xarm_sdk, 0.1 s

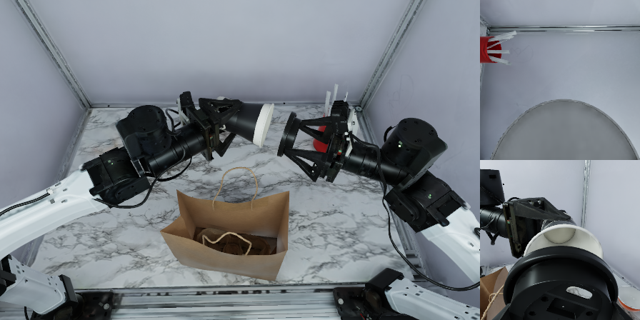R 237 -152 421, 41 91 -1, 91 -41 -1, 72. L 291 -35 427, 58 -81 -3, 2 -2 100, 63. Camera -85 -34 827, 56 -2 -83, -2 -100 1
right.set_servo_cartesian([237.1, -152.1, 420.7, -134.1, -89.3, 19.9])
right.set_gripper_position(651)
left.set_servo_cartesian([290.7, -34.6, 427.1, 91.6, 0.0, 35.8])
left.set_gripper_position(570)

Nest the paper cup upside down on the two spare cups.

right.set_servo_cartesian([247.9, -154.0, 411.9, -141.8, -86.3, 25.2])
right.set_gripper_position(622)
left.set_servo_cartesian([296.8, -30.3, 419.3, 92.8, -5.1, 36.2])
left.set_gripper_position(562)
